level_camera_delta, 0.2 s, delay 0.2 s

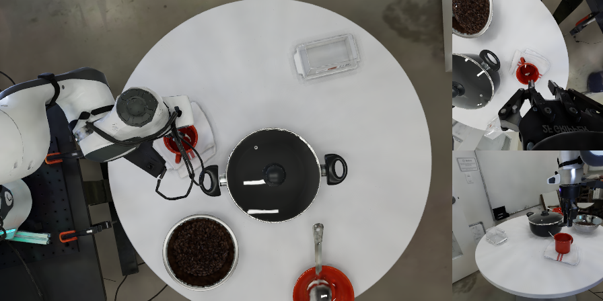R -146 1196 140, 1 100 0, -85 1 53, 38. Camera 1386, 1 100 7, 100 -1 0

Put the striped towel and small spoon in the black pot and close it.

R506520507500492502500
